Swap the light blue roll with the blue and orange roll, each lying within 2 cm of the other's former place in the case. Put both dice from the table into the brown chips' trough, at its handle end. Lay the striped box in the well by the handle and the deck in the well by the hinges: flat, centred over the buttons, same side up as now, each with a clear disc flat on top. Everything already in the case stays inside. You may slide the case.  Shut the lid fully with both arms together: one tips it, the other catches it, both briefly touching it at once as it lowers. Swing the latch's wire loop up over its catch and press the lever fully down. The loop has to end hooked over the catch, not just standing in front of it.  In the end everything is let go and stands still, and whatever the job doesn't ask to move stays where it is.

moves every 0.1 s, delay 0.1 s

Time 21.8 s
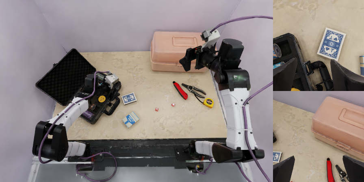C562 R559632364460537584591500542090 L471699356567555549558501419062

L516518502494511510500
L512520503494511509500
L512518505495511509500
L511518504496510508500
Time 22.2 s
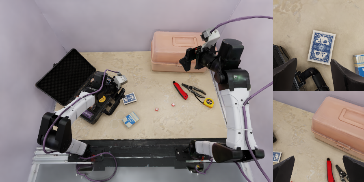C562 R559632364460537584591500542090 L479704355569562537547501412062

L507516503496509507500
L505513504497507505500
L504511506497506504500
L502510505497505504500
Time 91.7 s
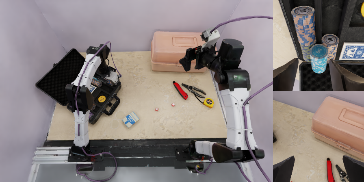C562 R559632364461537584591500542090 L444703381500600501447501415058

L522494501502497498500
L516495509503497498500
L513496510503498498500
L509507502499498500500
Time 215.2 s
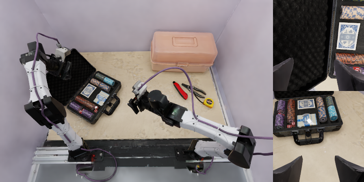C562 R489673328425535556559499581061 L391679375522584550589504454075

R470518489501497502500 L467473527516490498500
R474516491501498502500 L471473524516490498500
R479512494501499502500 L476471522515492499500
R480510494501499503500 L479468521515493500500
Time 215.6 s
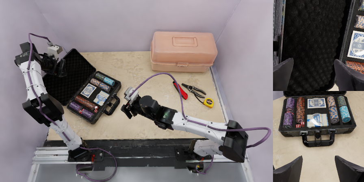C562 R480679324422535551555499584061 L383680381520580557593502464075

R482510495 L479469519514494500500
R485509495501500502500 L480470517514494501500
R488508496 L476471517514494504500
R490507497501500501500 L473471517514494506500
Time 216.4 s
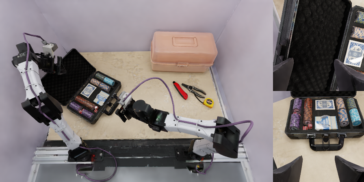C562 R473683321420534548551499586061 L383680383526575560595492469075

R495503499 L465472519514494512500
R496502499 L464472518514494513500
R497503499 L464472518513494514500
R498504499 L464472518513494514500
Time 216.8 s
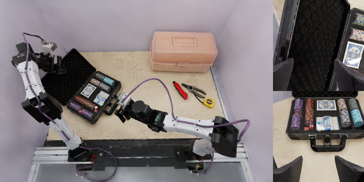C562 R472683321419533548551499586061 L383680383527575561595490470075

R498504499 L464472518513494514500
R498504500 L465473517514495514500
R500504500 L465473517514496514500
R501503500 L466473517514496515500
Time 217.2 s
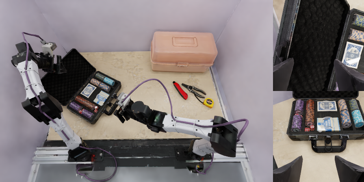C562 R471683321419533549551500586061 L383679384528575560595489470075

R501502500 L466473517514496515500
L466474517514496515500
L466474517514496515500
L466474517514496515500
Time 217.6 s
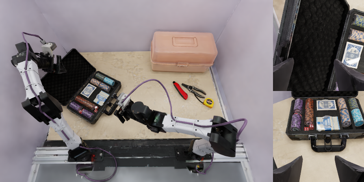C562 R471684321419533549552500585061 L383679384528575561595489470075

L467474517514496515500
L466474517514496515500
L466474517514496515500
L466474517514496515500
L467474517514496515500
L467474517514496515500
L466474517514496515500
L500500500500500500500
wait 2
L497499500
L501491498503499504500
L505483495505498507500
L505471496508497509500
L505454498511497512500
L501444503514497513500
L501443506514498512500
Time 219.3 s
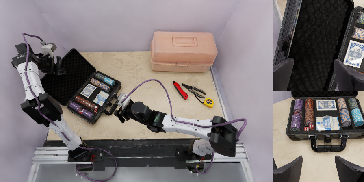C562 R471684321419533549552500585061 L381677382520575563596496474075

L495454509512499509500
L495464510509501506500
L496477507506502502500
L499492504502502499500
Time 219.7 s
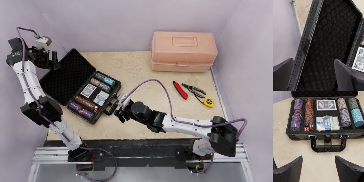C562 R471684321419533549552500585061 L376666386510569572597510477075

L502503500498503497500
L507503500499504497500
L509498500500504497500
L511497499500504497500
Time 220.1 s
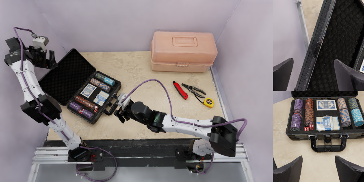C562 R471684321419533549552500585061 L371669388510570571597509478075

L510497500500504497500
L510498501500504497500
L511497500501504496500
L513494498501504496500
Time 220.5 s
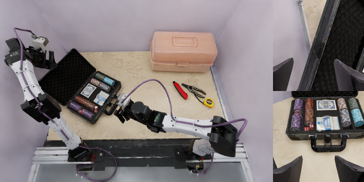C562 R471684321419533549552500585061 L370671388509571570597509478075

L515492498501504496500
L517491499501504497500
L518491499501505496500
L518491499501505497500
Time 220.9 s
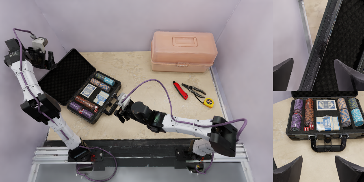C562 R471684321419533549552500585061 L369672388509571570597509479075

L518491499501505497500
L518493498501504496500
L515493498501504497500
L512493498501503498500
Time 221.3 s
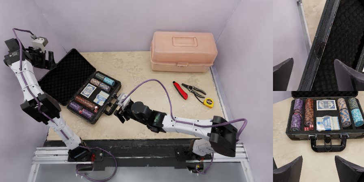C562 R471684321419533549552500585061 L370671388512570571597507477075

L509494498
L507493499
L504493499
L502493499
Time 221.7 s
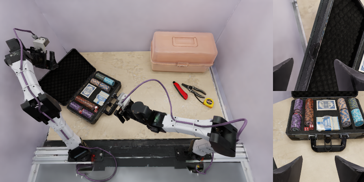C562 R471684321419533549552500585061 L372671388514570570597505475075

L500493498
L499495499
L499498499
L498502500
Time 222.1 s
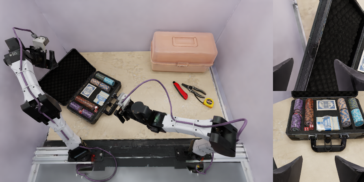C562 R471684321419533549552500585061 L373669388514569571596507475075

L498504501
L498504501
L498504501
L498504501
L498504501
L498504501
L498504501
L498504501
R500500500500500500460 L497512504499500499500
R500500500500500500460 L497519507498500498500
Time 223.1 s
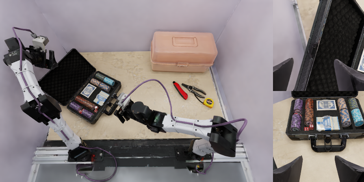C562 R471684321419533549552500585049 L373669388514569571596507475075

R488497504508499497460 L499526513
R476495509515498494477 L502529519
R465491513522497491483 L505532523
R459485518527497491500 L508533525
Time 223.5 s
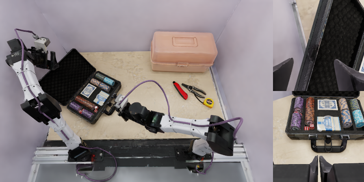C562 R466686321420535549549491587000 L374674390515570570596506473075

R462478521528497492500 L507530524
R467476521527498494500 L504525521
R473476519524498496500 L501521519500497500500
R482480514518500498500 L499517514500496500500
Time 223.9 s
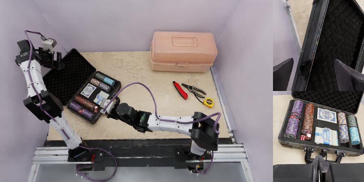C562 R456684324420531552542467585000 L377680395517569570596505472075

R485482512515500499500 L499516511499497500500
R485483511513500499500 L499516509499497500500
R484482511513500500500 L500514508499497500500
R485483510512500500500 L500515508498497500500
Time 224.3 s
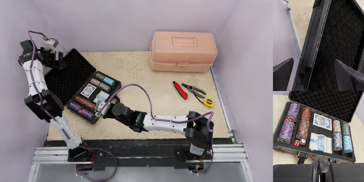C562 R452683326420529553539457581000 L377682397516569571596506472075

R486485509511500500500 L501514507498497499500
R487485509510500500500 L500512507
R486484509510500501500 L500514507
R488485508509501501500 L499515507
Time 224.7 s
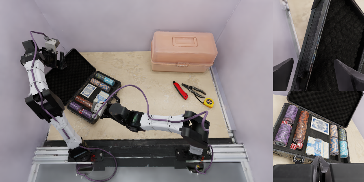C562 R449682327420528554536450579000 L378682398516569571596506473075

R491486507507501502500 L499515506
R493487506505501503500 L499513505
R495486506504501503500 L499513504
R495487506503501503500 L499512504
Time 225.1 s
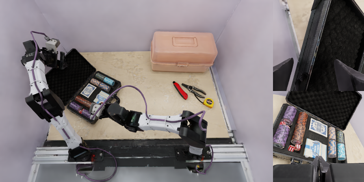C562 R448682328420527554535447577000 L378683398516569571596506473075

R495487506503501503500 L499512504
R496489505503501503500 L499511503
R498493504502501502500 L499508502
R500498502 L499504500
